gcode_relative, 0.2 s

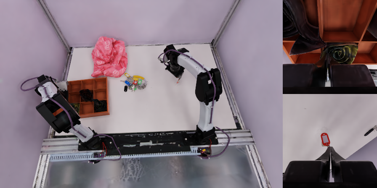R 392 -224 87, 22 -20 -95, 61 -74 30, 3. L 216 482 65, 15 1 -99, 13 -99 1, 2. Camera -177 47 947, 47 -2 -89, -5 -100 0

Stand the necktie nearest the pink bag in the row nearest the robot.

T1 G91 G1 X0.0 Y0.0 Z0.0 A0.0 B0.0 C0.0 S0.0
T2 G91 G1 X0.1 Y-0.5 Z-0.5 A0.0 B0.0 C0.0 S0.0
